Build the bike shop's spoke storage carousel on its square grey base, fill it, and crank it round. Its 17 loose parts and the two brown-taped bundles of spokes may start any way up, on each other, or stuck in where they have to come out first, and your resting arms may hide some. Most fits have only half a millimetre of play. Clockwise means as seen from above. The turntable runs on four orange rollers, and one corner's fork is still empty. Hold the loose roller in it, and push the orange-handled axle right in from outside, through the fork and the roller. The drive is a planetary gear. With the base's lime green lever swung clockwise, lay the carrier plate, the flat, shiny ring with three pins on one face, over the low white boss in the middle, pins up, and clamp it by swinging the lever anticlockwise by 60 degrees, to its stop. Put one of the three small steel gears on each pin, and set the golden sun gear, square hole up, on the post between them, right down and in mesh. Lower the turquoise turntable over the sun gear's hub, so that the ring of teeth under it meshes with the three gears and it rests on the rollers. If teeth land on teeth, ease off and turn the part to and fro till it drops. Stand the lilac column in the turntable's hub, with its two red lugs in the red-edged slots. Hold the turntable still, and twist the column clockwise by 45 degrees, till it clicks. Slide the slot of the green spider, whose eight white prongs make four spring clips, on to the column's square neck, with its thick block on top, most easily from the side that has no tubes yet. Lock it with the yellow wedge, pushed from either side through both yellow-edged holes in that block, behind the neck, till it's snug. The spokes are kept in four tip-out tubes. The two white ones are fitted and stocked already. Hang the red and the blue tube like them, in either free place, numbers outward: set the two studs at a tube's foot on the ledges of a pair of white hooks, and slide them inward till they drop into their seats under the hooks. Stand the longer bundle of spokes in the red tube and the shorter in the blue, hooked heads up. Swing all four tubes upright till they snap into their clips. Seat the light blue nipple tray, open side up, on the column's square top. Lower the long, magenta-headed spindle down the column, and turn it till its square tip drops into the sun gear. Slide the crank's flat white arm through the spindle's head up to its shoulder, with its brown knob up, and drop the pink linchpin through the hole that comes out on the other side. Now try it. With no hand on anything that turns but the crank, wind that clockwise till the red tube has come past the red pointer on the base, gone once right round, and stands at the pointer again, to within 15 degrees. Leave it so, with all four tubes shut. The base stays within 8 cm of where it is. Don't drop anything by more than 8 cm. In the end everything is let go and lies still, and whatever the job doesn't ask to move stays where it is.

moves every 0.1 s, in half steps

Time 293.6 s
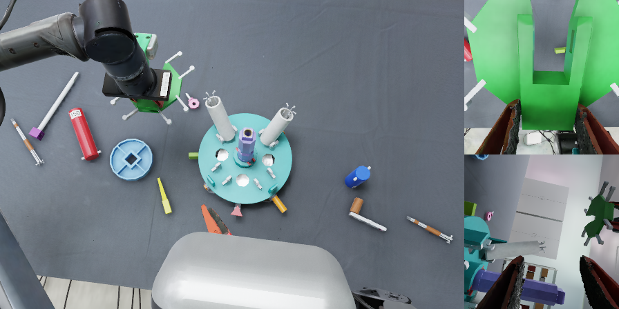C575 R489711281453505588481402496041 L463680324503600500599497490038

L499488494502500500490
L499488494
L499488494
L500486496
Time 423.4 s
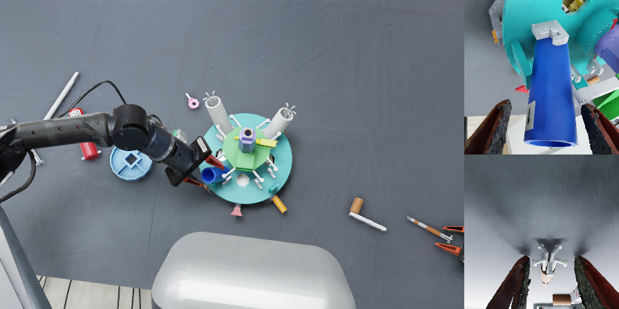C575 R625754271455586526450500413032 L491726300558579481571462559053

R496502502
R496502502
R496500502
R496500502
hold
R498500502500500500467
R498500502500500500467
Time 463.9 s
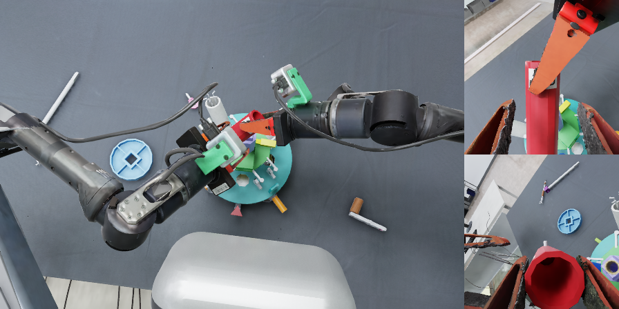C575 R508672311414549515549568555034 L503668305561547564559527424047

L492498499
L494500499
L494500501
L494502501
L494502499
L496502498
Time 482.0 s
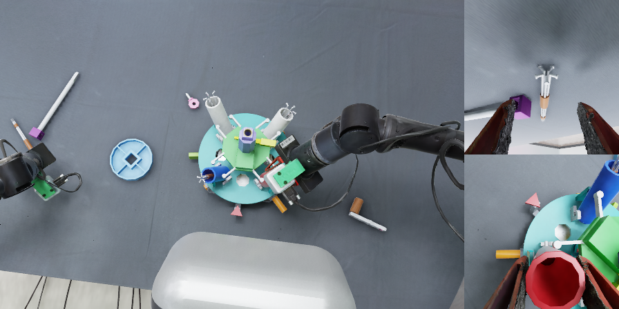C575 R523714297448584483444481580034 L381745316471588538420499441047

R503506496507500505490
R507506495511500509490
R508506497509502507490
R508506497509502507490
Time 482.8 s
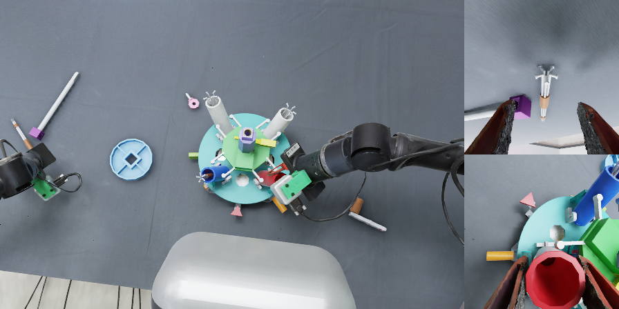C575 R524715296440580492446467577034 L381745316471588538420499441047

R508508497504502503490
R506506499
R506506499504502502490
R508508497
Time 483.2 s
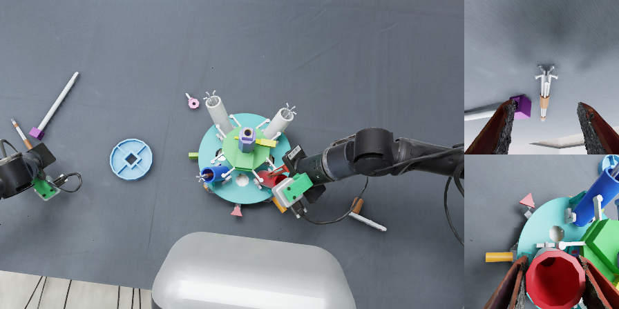C575 R524716295439579494446465577034 L381745316471588538420499441047

R508508497504500503490
R508506497
R508506497
R506504499
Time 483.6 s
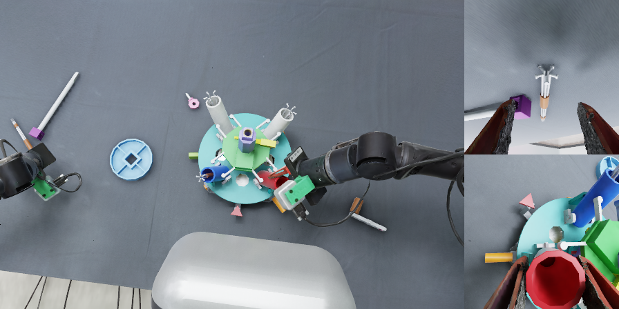C575 R524716294437578495447462576034 L381745316471588538420499441047

R506504499
R506504499
R506504499
R504504500
R504504500
R506504499
R506504499502500500520
R504504500502500500520
R504502500500502500515
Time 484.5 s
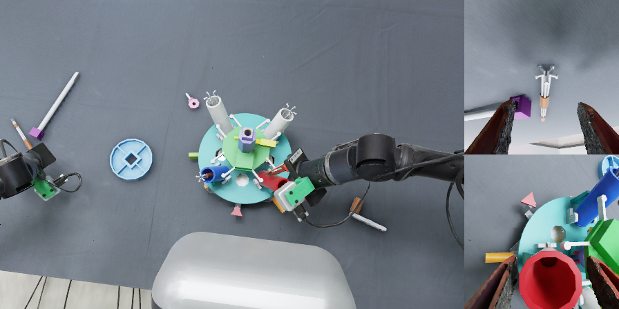C575 R524717294437578495447462576052 L381745316471588538420499441047

R504496502
R504496502
R502496502
hold
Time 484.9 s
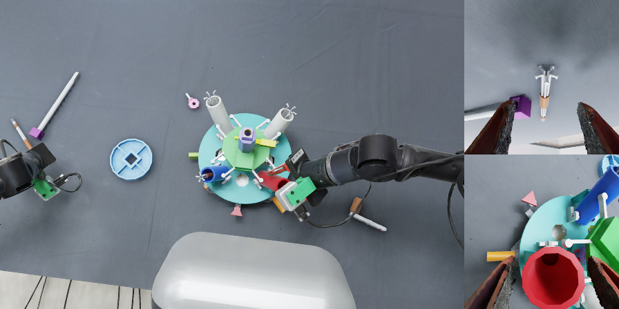C575 R525717294437578496447462576053 L381745316471588538420499441047

hold
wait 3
L497508504498500498484
L493512509498498498484
L493516511498498498491
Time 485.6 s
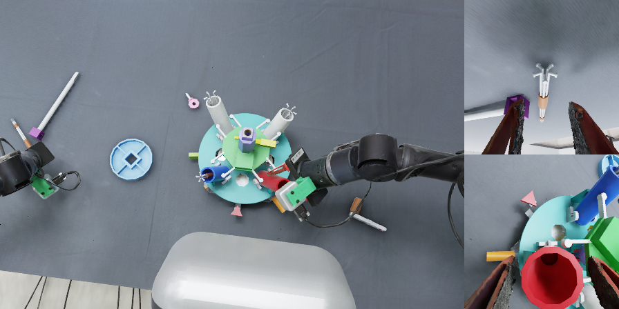C575 R525717294437578496447462576053 L380746317471588538420499440033

L499514508
L499514506
L498512504
L498512502
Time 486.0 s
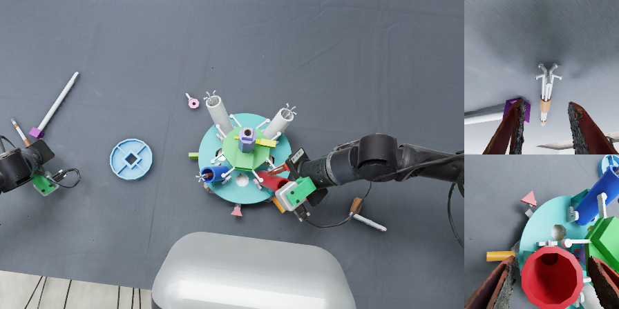C575 R525717294437578496447462576053 L379748319471588537420499440032

L500512502
L500512502
L500512502
L500512502
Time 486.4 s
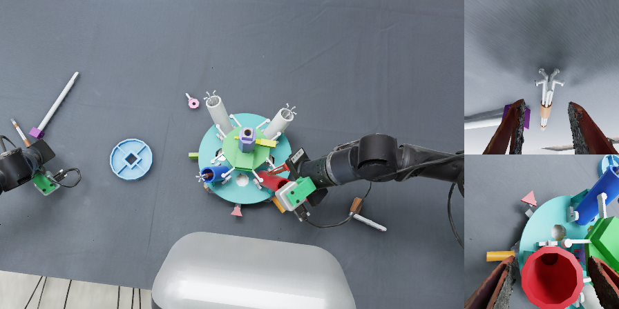C575 R525717294437578496447462576053 L378750319472589537420499440032

L498512502
L498512502
L498512502
L498510502
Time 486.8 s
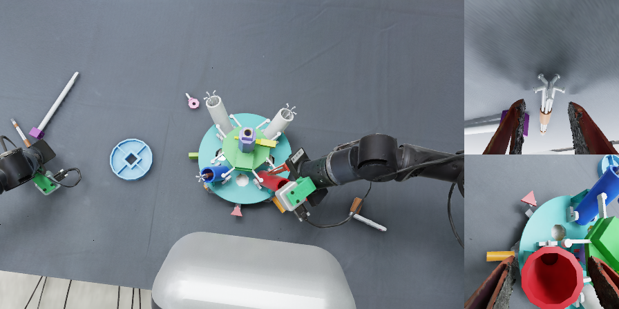C575 R525717294437578496447462576053 L378752320472589537420499440032

L500510504
L498510504
L500512504
L500508502
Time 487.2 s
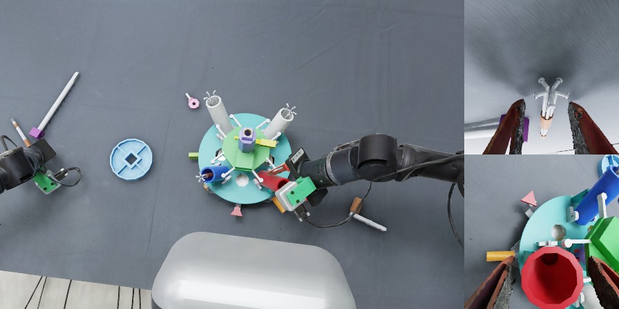C575 R525717294437578496447462576053 L377754321472589537420499440032

L500504500
hold
hold
hold
L500502498500500500468
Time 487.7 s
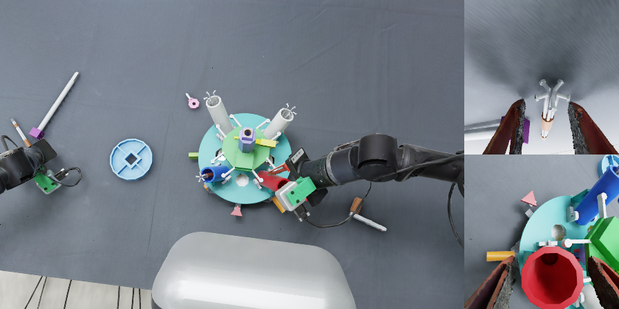C575 R525717294437578496447462576053 L378754321472589537420499440025

L500502498500500500468
L500502500500500500482
L500500500500500500493
L500500500500500500493
L500500500500500500493
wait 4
R520476502 L500456500
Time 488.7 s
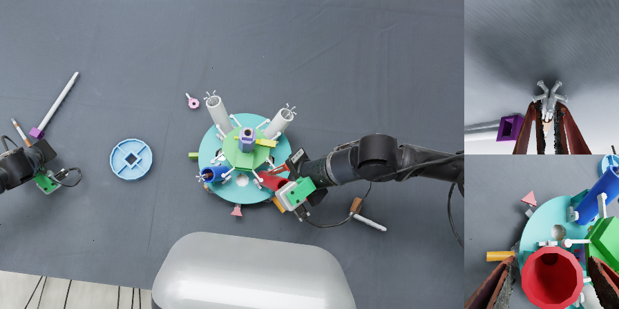C575 R525716294437578496447462576053 L378754320472589536420499440008

R540450501 L500410500
R540458511502502498500 L498410504
R530484516501504494500 L490436503
R518500512499502494500 L496460498
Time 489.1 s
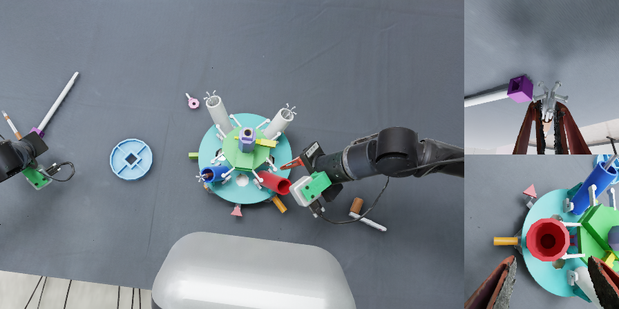C575 R531711296439579497448462576053 L378741321472589537420499440008

R513502510498502496500 L500464498
R514502512498504496500 L498462500
R516502512497504494500 L498462498
R516500512497502494500 L498462498
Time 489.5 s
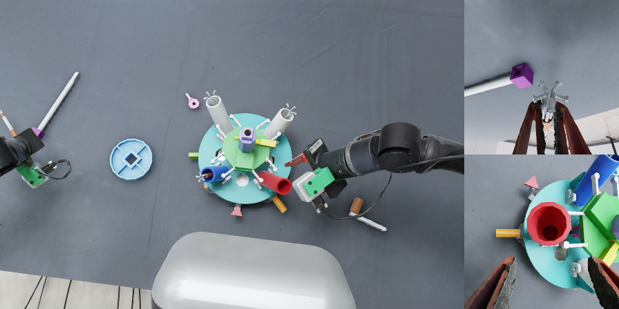C575 R534711297441581497448464577053 L378736321472589537420499440008

R513500510498502496500 L498466498
R516504514499504494500 L498466498
R520508518497506492500 L498466498
R523510523497506490500 L500466500
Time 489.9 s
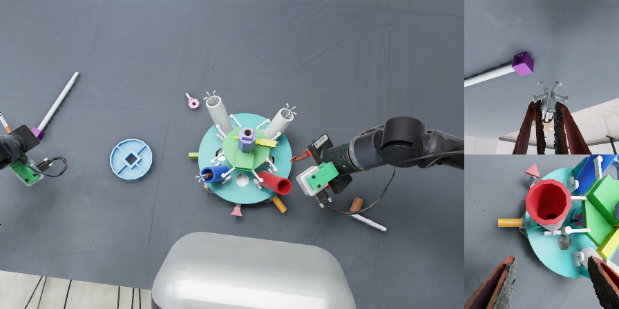C575 R538712300445583498449468580053 L378730321472589537420499440008

R523510523497506490500 L500466498
R521508520497506492500 L500466498
R517508520497506492500 L498464498
R517510520497506490500 L498466498
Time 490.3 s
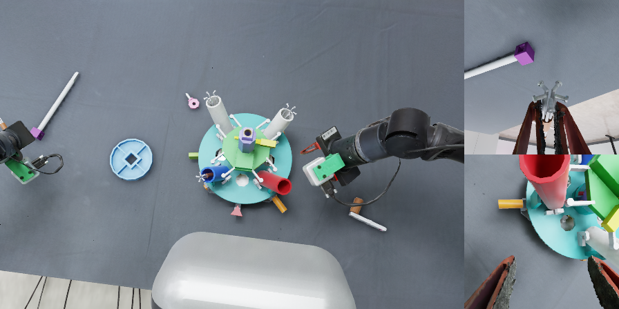C575 R543714305450586499451473583053 L378724321472589537420499440008

R517508520497504490500 L500476498
R515508520497504492500 L500488498
R515508522497504492500 L500494496
R517510520497504492500 L500496496
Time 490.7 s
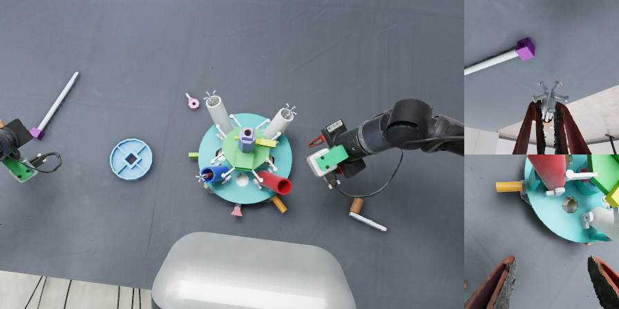C575 R547716309455589499453477585053 L378723321472589537420500440008

R515508520497504492500 L500496496
R515508520495504491500 L500496496
R515508522495504491500 L500498496
R506504515
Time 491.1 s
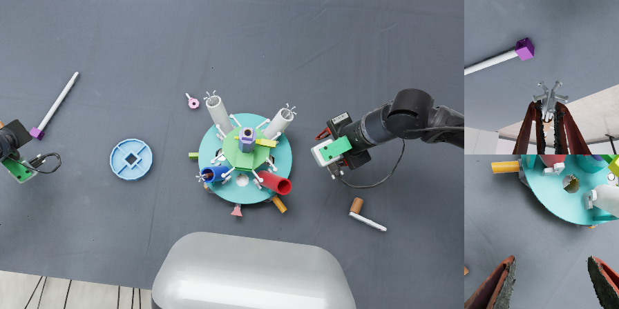C575 R551717312460591499455482587053 L378722321472589537420500440008

R502504516498500496500
R502508520495498495500
R503508526493498495500
R499508524494500497500
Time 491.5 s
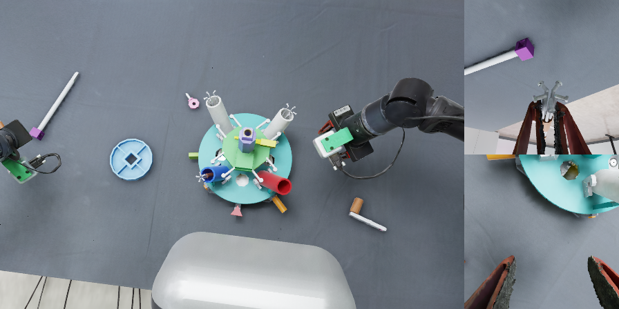C575 R553719317463593496455486588053 L378722321472589537420499440008

R491506523494498497500
R485508524494494499500
R479506527494492501500
R479508525492492499500
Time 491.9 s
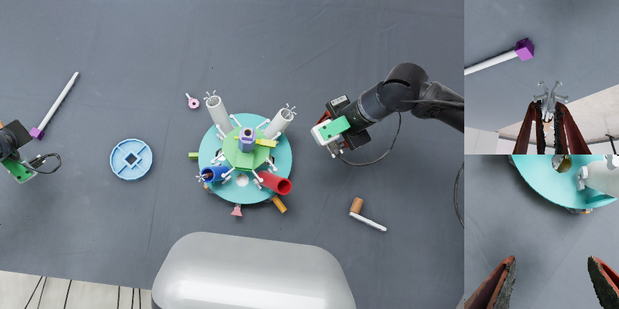C575 R553720322464593492453489588053 L378722321472589537420499440008

R479508525492494499500
R477508525492494501500
R478508519494494501500
R476506517492494501500
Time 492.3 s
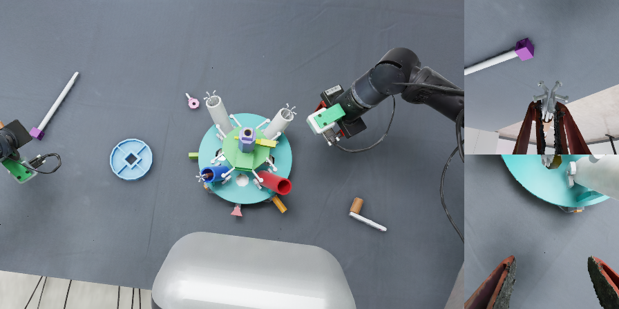C575 R551721327465593488450493587053 L378722321472589537420499440008

R472504518492492503500
R468504520492492503500
R468506518492492503500
R468506516492492503500
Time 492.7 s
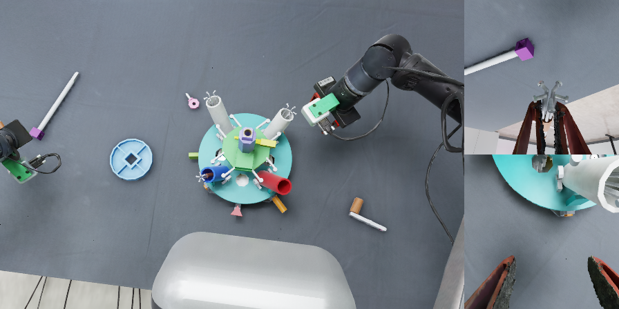C575 R548721332464592483447495585053 L378722321472589537420499440008

R469506514492492503500
R471506512492492503500
R475504507494494503500
R474504503494496503500
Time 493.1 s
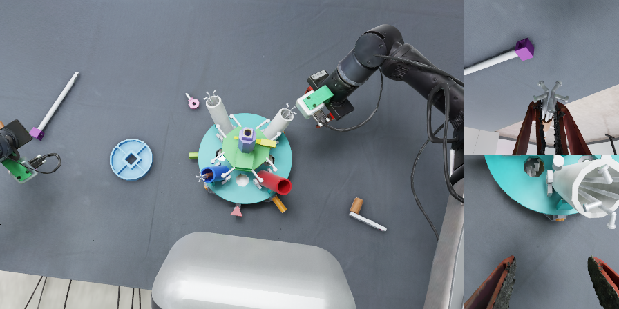C575 R545721335464591479444497583053 L378722321472589537420499440008

R476504501494496503500
R476504503495494505500
R476502501495494505500
R478502501496496502500
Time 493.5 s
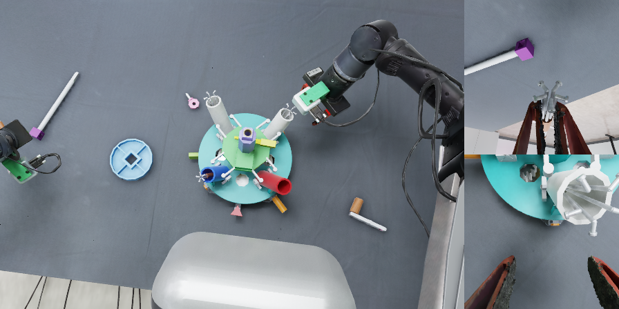C575 R543721336462589476443498582053 L378722321472589537420499440008

R478502501496496502500
R482502500496496502500
R482504500496496502500
R482504498496496502500
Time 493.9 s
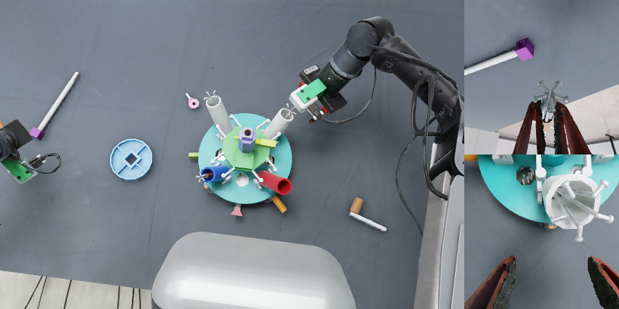C575 R541721337462589474442499581053 L378722321472589537420499440008

R482504498496496502500
R482502498496496502500
R482502498496496502500
R482502498496496502500
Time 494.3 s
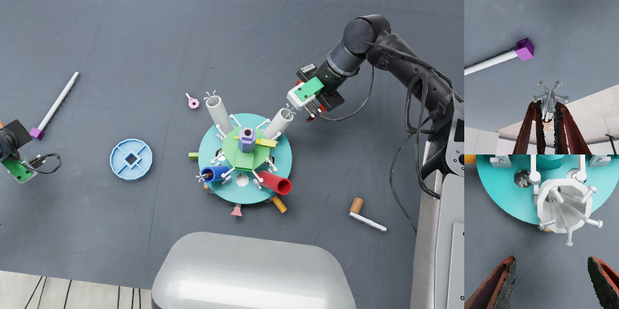C575 R540721338462588473441499580053 L378722321472589537420499440008

R482502498497496504500
R482502498497496504500
R484504498
R482504498496496502500
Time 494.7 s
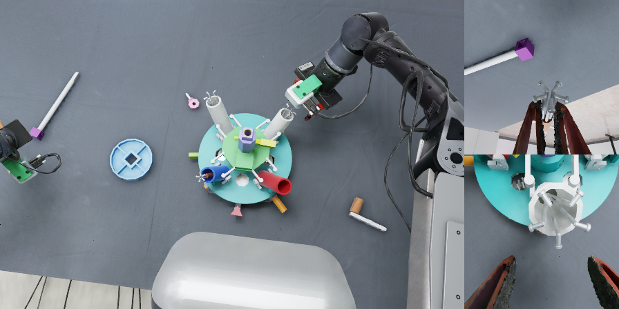C575 R538721339461587472440499580053 L378722321472589537420499440008

R483504496
R485502496
R489502495
R493504495
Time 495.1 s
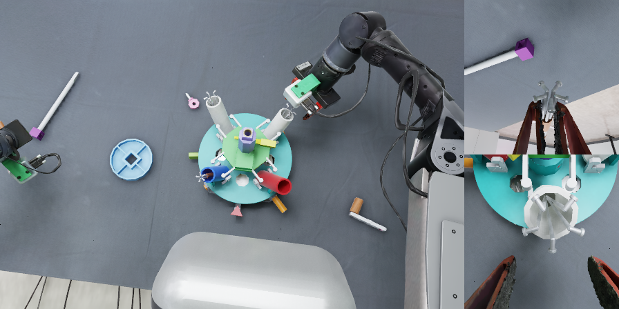C575 R538721339461587471439499579053 L378722321472589537420499440008

R491504495
R491502495
R493502495
R496502498
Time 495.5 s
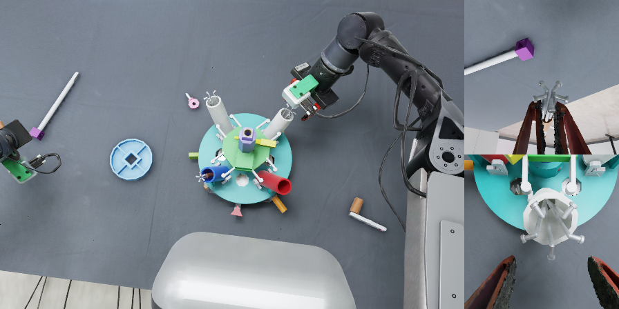C575 R537722339460587470439499579053 L378722321472589537420499440008

hold
hold
hold
L507500505500500498493
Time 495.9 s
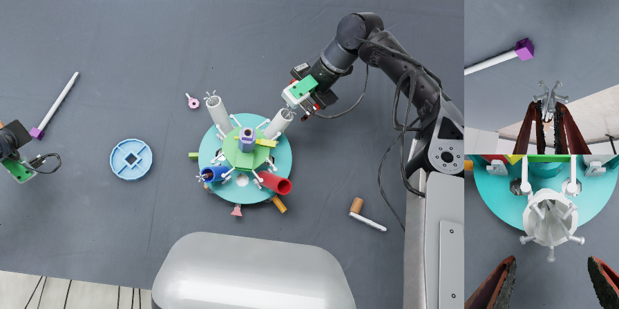C575 R536722338460587470439499579053 L378722320472589537420500440008

L528500515499500492493
L558498529498500484493
L594494547497500476493
L626486559496502470493
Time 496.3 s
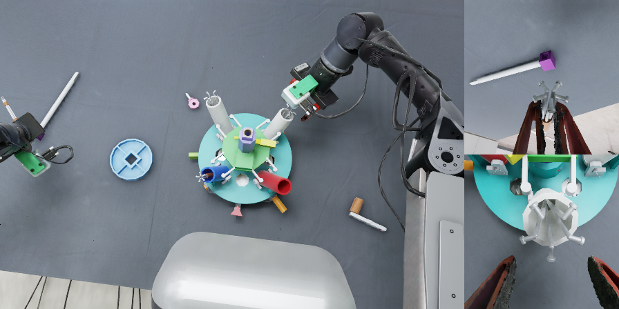C575 R536722338460587470439499579053 L389722324482593533421507439008

L657476563494504466493
L683462562491506463493
L706446557487508459493
L723430547485510460493
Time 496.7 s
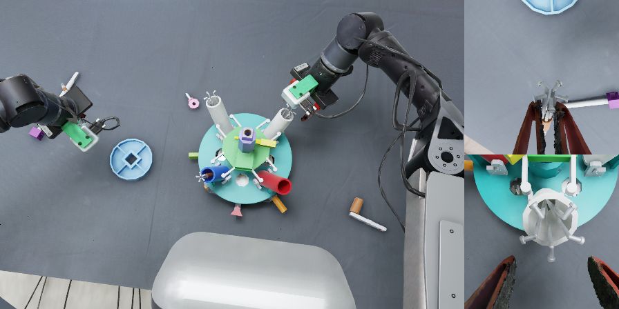C575 R536722338460587470439499579053 L423715333508597524425522438008

L736412532481510462493
L745398508478512464493
L746386486476514469493
L741378461475516473493
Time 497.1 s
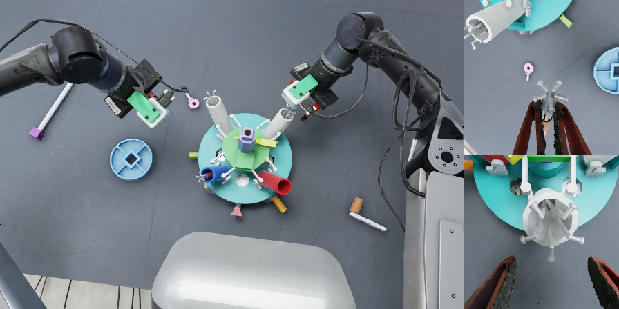C575 R536722338460587470439499579053 L461699333529595509428528436008

L730374436471516477493
L717376413470516484493
L699382397469514490493
L681390385469514494493
